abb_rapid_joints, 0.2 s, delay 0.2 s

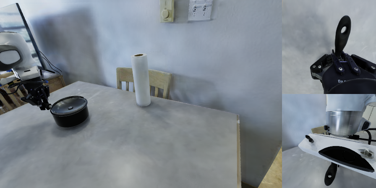R joints 41 28 -13 -116 11 145 82, 537 283 89, 2 2 -100, 90 44 2, 29. Camera 283 -466 435, 75 47 -47, 50 -86 -8
MoveAbsJ [40.9,28.1,-13.3,-116.1,11.4,144.7,82.2], vmax, fine, tool0;
g_MoveTo 29.1;

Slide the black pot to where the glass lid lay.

MoveAbsJ [43.6,37.8,-17.5,-99.8,14.9,135.6,105.5], vmax, fine, tool0;
g_MoveTo 0.0;
